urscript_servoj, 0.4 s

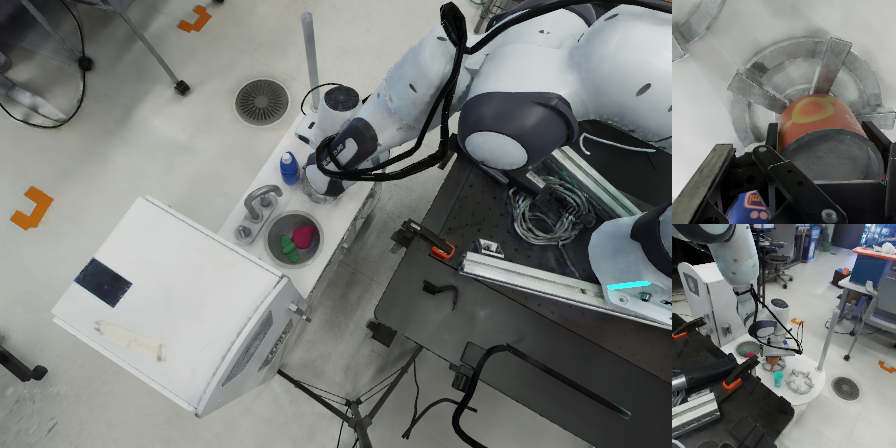R joints 5 84 0 -79 26 167 -68, 610 45 49, 6 11 -99, -75 66 3, 64. Camera 355 393 1060, 15 -24 -96, -84 -53 0
servoj([0.0875, 1.4743, -0.0064, -1.3740, 0.4538, 2.9066, -1.1948])
rq_move(70)

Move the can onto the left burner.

servoj([0.1127, 1.4767, -0.0313, -1.3730, 0.4596, 2.9166, -1.1589])
rq_move(186)
